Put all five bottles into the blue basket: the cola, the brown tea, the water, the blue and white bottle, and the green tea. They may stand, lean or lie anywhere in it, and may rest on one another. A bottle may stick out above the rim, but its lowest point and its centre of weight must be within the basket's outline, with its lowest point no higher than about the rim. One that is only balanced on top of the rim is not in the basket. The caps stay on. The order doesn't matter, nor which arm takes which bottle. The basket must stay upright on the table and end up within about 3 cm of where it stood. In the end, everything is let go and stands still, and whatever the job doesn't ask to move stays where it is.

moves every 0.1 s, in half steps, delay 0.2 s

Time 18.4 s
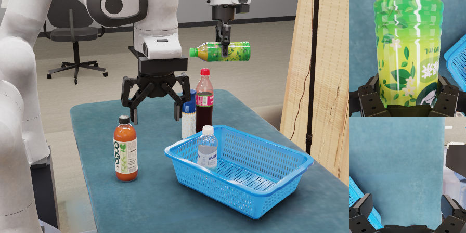C523 R490600475498600501403499475085e376514446 L540601620501598479510479403060e426523594

L506500432506500500490
L507504434
L510506437506500498490
L507504434506500500490
L509502433506500500490
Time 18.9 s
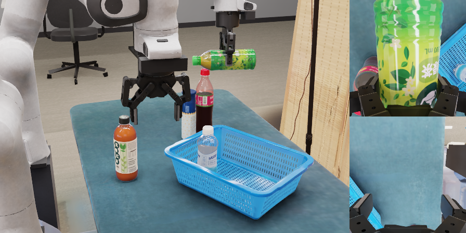C523 R490600475498600501403499475085e376514446 L541603602501598483509483402060e425521588

L507502434
L508504438506500498490
L507504436506502498490
L508504432
L509504433504500499490
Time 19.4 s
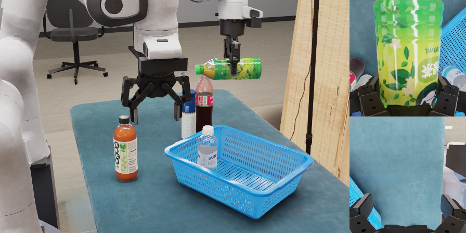C523 R490600475498600501403499475085e376514446 L543606585500599487508487401060e425520583

L510506437506500500490
L511506435506500500490
L512506432504500499490
L514508436504500499490
L513510438506502498490
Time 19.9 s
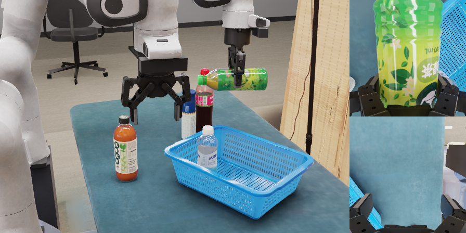C523 R490600475498600501403499475085e376514446 L544608566500600490507490401060e427521578

L513514434506502500490
L511516435
L513520438504500499490
L512522443506500498490
L511528441
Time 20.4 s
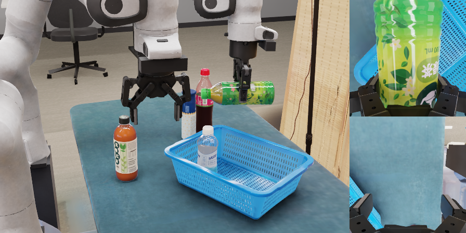C523 R490600475498600501403499475085e376514446 L546613549499600494505494400060e431524573

L511532441504500499490
L514538449504502499490
L511540454506502498490
L510546456
L510552463506500498490
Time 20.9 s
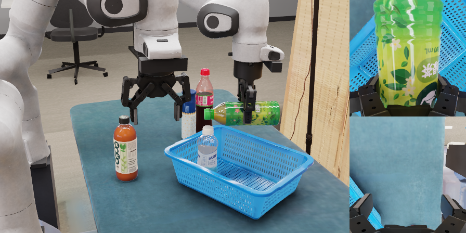C523 R490600475498600501403499475085e376514446 L548623534500600497504497400060e436529567

L510558473
L510560480
L508560487
L506562494
L506564498
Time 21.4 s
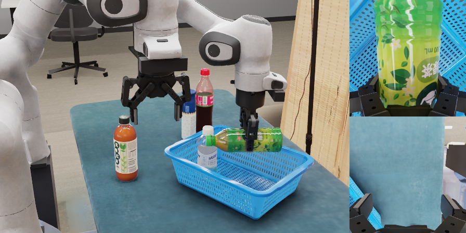C523 R490600475498600501403499475085e376514446 L548639526499600500504500400060e442536563

L506562498
L506534498
L506526498
L504524499
L504534501
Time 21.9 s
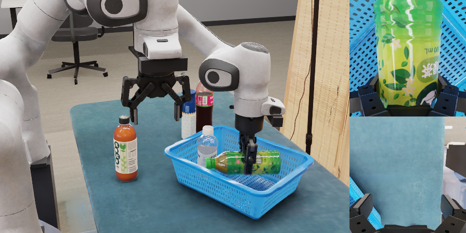C523 R490600475498600501403499475085e376514446 L549654525500600500504500400060e446543562

L504530501
L506516500
L506508498
L504510499
L504512499
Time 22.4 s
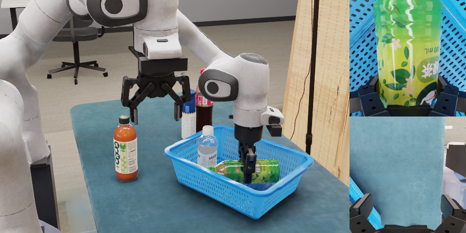C523 R490600475498600501403499475085e376514446 L548661525500600500504500400060e448546561

L506510498
L506510498
L506510498
L506504500
L506498500
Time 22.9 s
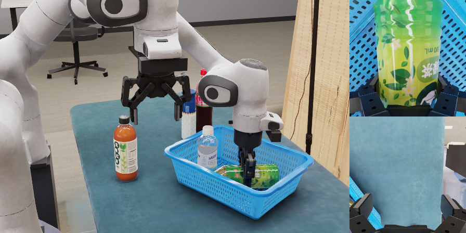C523 R490600475498600501403499475085e376514446 L548665525500600500504500400060e449547561

L504494499
L504496499
L502496499
L502496499
hold
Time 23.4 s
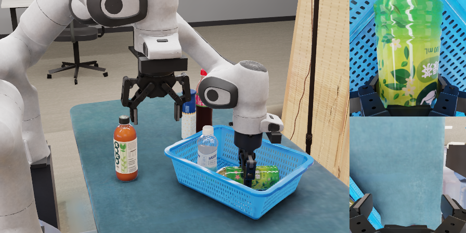C523 R490600475498600501403499475085e376514446 L549666525500600500504500400060e449548560

hold
hold
L500498500500500500516
L500498500501500502516
L500474500501500502516
L500452500500500500510
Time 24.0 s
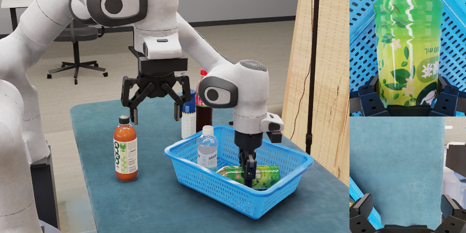C523 R490600475498600501403499475085e376514446 L549666525500600500504500400060e449548560

L495422504
L490408508
L482402527
L477404544499498503500
L468430560
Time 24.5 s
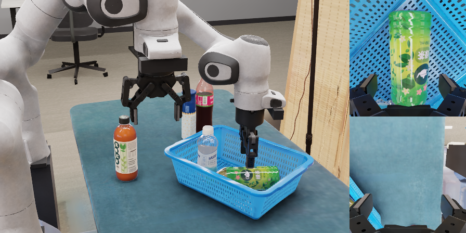C523 R490600475498600501403499475085e376514446 L549650526501600501504501400076e444540561

L467448562499498503500
L467472558
L471480557
L472484559498498501500
L470488561
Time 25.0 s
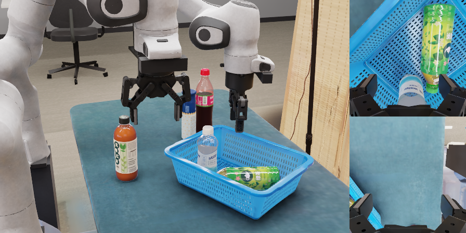C523 R490600475498600501403499475085e376514446 L543630540500600501506501400076e433527568

L470494561
L470498559499498498500
L470500559
L470500559
L470500561498498501500
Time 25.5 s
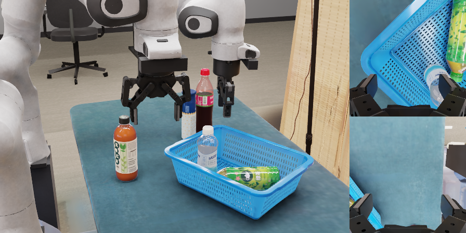C523 R490600475498600501403499475085e376514446 L535626556500600501508501400076e425520573

L473500562
L470500561
L470500561498498501500
L470500561
L473500562
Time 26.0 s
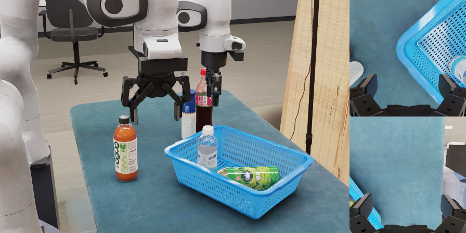C523 R490600475498600501403499475085e376514446 L527624575500600501510501401076e417515577

L473500562497498499500
L472500560
L473500562
L474500560
L487502534500498500500
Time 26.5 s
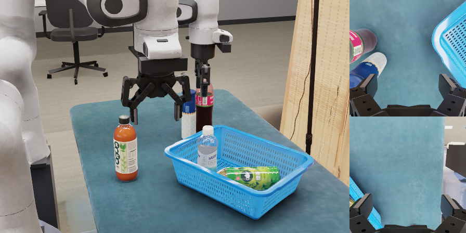C523 R490600475498600501403499475085e376514446 L520623592500600501512501401076e411512580

L489504529
L491504529
L485502541
L489502529
L494508515
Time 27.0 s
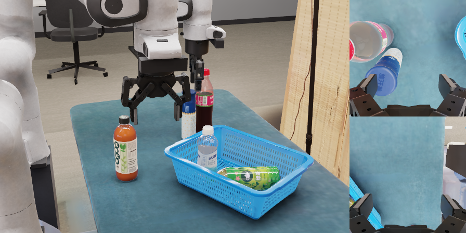C523 R490600475498600501403499475085e376514446 L516622603499600501513501401076e409511582

L496514512
L496516518
L497512516
L498510511
L498512511498498501500
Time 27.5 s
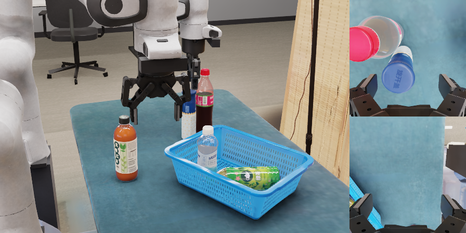C523 R490600475498600501403499475085e376514446 L514623608499600501513501401076e408511583

L496514514
L500512511
L501508504
L502506499
L502506499
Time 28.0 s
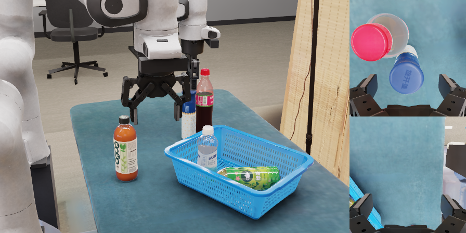C523 R490600475498600501403499475085e376514446 L513624611499600501514501401076e408511583

L502506499
L500504500
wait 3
L496512501
L494522502
L494528502499500498500
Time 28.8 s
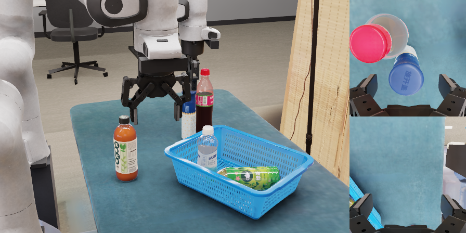C523 R490600475498600501403499475085e376514446 L513625611499600500514500401076e409512583

L496522501
L496514501
L496512501
L498514501
L498516501
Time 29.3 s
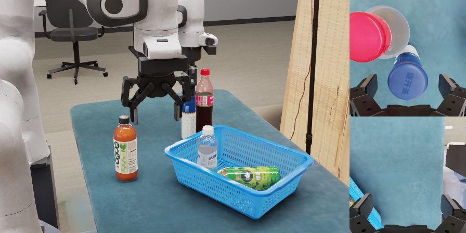C523 R490600475498600501403499475085e376514446 L511630611500600500514500401076e410512584

L498512501
L501506502
hold
hold
hold
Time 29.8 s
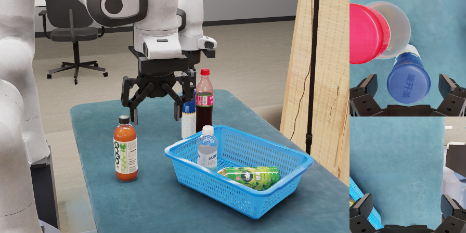C523 R490600475498600501403499475085e376514446 L511633611500600500514500401076e410512584

L500500500499500498460
L500500500499500498460
L498502501500500500460
L497500499500500500460
L500484500500500500460
L500468500502500499460
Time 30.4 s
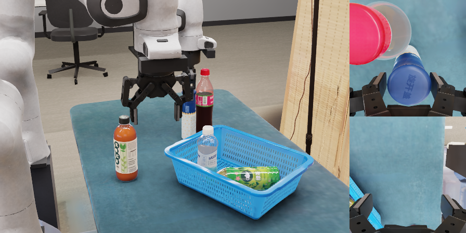C523 R490600475498600501403499475085e376514446 L511633611501600500514500401050e410512584

L499442498500500500460
L499426498501500502460
L504406488501500502460
L511394477
L517418456
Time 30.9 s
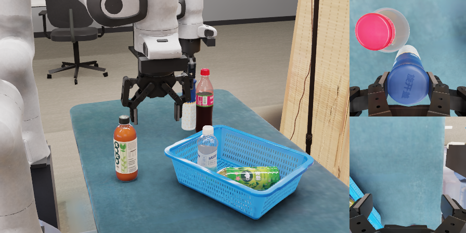C523 R490600475498600501403499475085e376514446 L511621611500600500514500401044e405510583

L520450447
L517488462
L519492462
L520486455
L526482434
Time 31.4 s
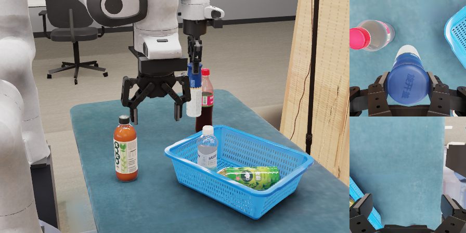C523 R490600475498600501403499475085e376514446 L515607600500600500514500401044e402509580

L527484431
L523484443
L523482445
L523478439
L525478436
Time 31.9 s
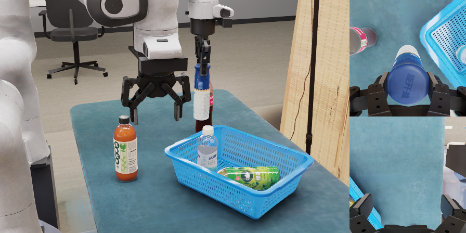C523 R490600475498600501403499475085e376514446 L521603584500600500514500401044e404510578

L524482441
L524484441
L526496440
L525504438
L521526446
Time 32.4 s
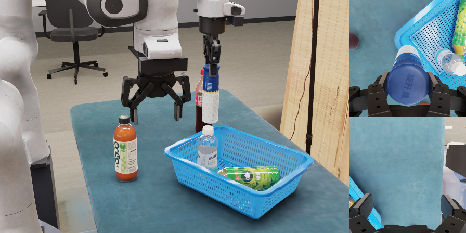C523 R490600475498600501403499475085e376514446 L527599568500600500514500401044e409511576

L520538453
L518552466
L514558474
L509564484
L506562487
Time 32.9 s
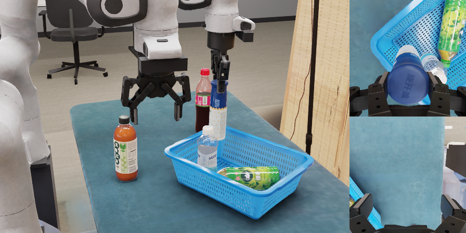C523 R490600475498600501403499475085e376514446 L531607556500600500514500401044e416514573

L504536494
L503528497
L502526499
L501538497
L503532497
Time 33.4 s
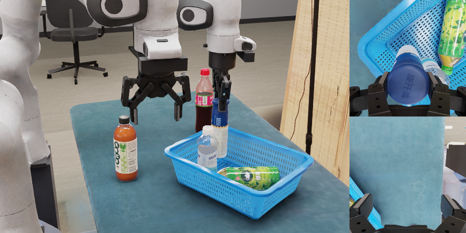C523 R490600475498600501403499475085e376514446 L532621553500600500514500401044e421517572

L504518499
L503510501
L503514501
L503516501
L502514499
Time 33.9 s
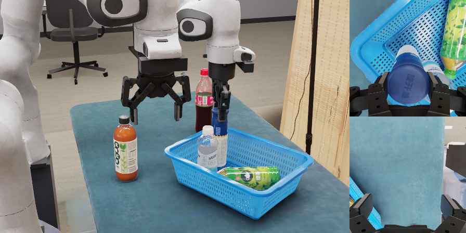C523 R490600475498600501403499475085e376514446 L532627552500600500514500401044e423519572

L502512499
L502512499
L503506501
hold
L503496501
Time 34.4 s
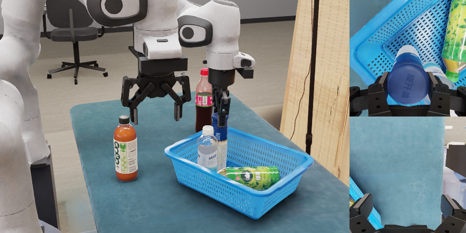C523 R490600475498600501403499475085e376514446 L532631552500600500514500401044e425520572

L502496499
hold
hold
hold
hold
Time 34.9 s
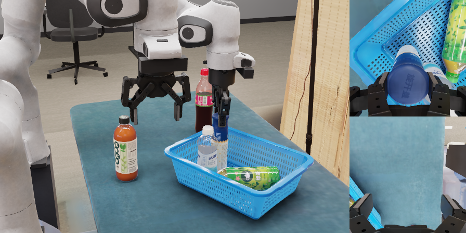C523 R490600475498600501403499475085e376514446 L532631552500600500514500401044e425520572

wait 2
L500500500500500500520
L500500500500500500520
L501476502500500500520
L499454503500500500513
L495428523
L494420542
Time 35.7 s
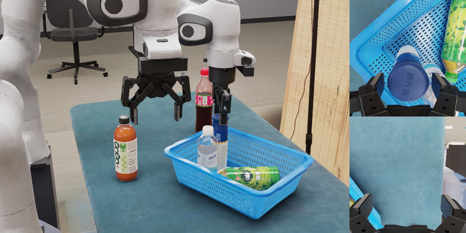C523 R490600475498600501403499475085e376514446 L533628552501600501514500401062e423519572

L494436561
L493454564
L493472560
L492476558
L493476560
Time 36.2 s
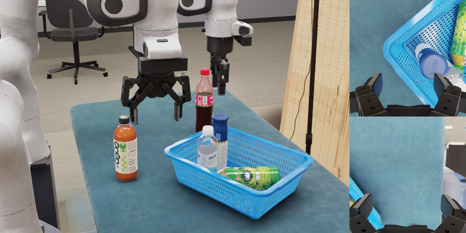C523 R490600475498600501403499475085e376514446 L531611566501600501514501401064e416514575

L493478560
L494482561
L492484562
L492488562
L494490561
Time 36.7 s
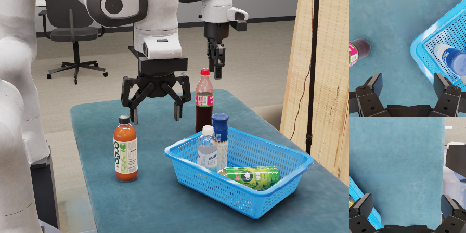C523 R490600475498600501403499475085e376514446 L530604582501600501514501401064e413513578

L494496563
L494500563
L495508565
L494514563
L496520556
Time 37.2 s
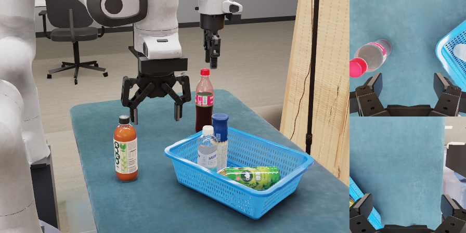C523 R490600475498600501403499475085e376514446 L528602600500600501514501401064e412513581

L499520547
L502516535
L502510518
L501510515
L501510515
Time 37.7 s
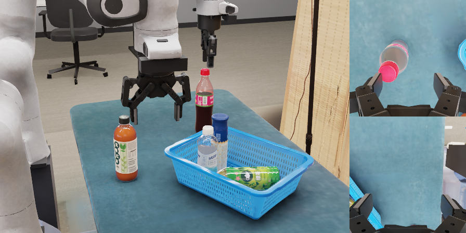C523 R490600475498600501403499475085e376514446 L527605613500600501514501401064e413514584

L501512521
L500510519
L502508512
L501508510
L502510512
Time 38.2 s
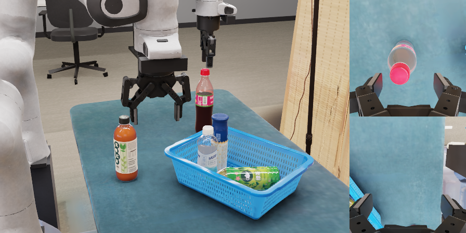C523 R490600475498600501403499475085e376514446 L526607617500600501514501401064e414514585

L501510515
L503506508
L503504501
L503504497
L501506497
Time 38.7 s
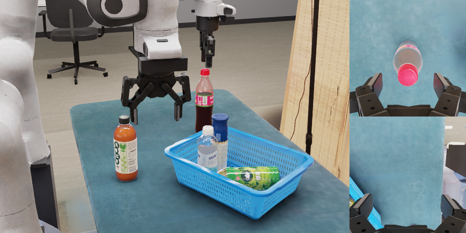C523 R490600475498600501403499475085e376514446 L526607620500600501514501401064e414514586

L502506499
L502506499
hold
hold
hold
hold
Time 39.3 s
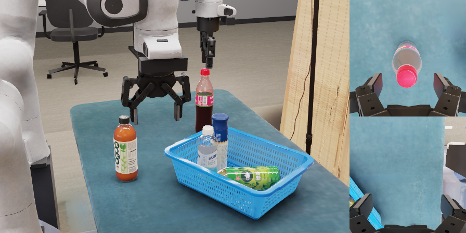C523 R490600475498600501403499475085e376514446 L526608620500600500514500401064e415515586

hold
L497510499
L496520499
L496524501
L496518501
L496512501
L496512499
L496516499
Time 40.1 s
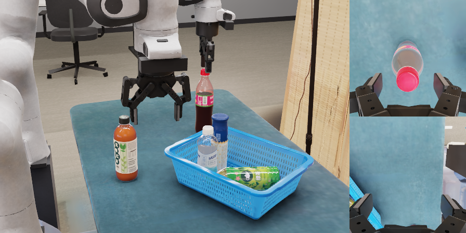C523 R490600475498600501403499475085e376514446 L526612620500600500514500401064e415515586

L496514501
L498508501
hold
hold
hold
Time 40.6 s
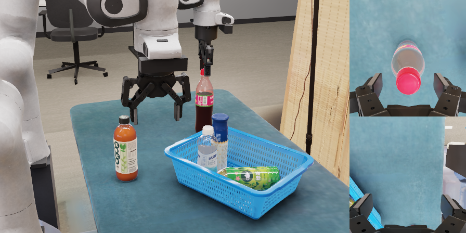C523 R490600475498600501403499475085e376514446 L525615620500600500514500401064e416515586

L500500500500498500460
L500500500500498500460
L500500500500500500460
L500500500500500500460
L500484500500500500460
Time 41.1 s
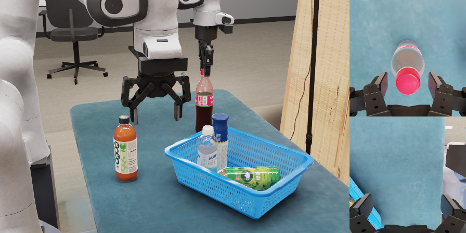C523 R490600475498600501403499475085e376514446 L525615620500600500514500401047e415515586

L500468500500500500467
L499440498501500502470
L499420498501500502471
L507400491501500502471
L516390484
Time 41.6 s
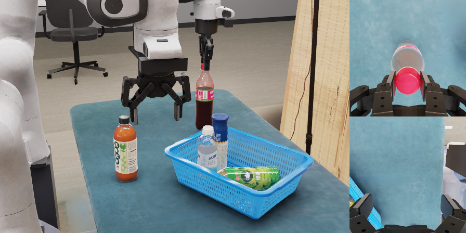C523 R490600475498600501403499475085e376514446 L525610620500600500514500401029e414514586

L531394466
L542406451
L548440449
L546462455
L542480458
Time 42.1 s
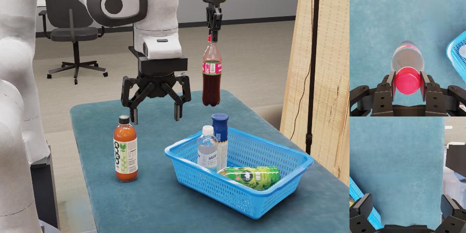C523 R490600475498600501403499475085e376514446 L532583611500600500514500401029e414514584

L543480453
L547486448
L548494449
L547500452
L545500453
